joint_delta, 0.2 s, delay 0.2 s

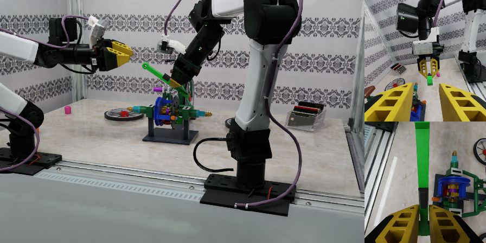R joints 39 75 68 -56 -27 -59, 192 -59 201, 4 60 -80, 97 17 17, 9. L joints -29 43 23 20 52 15, 162 67 273, 17 -98 0, -95 -17 -25, 30. Camera -865 -412 398, 92 29 -27, 30 -95 1

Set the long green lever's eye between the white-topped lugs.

R506485510538487508491 L500500500500500500501
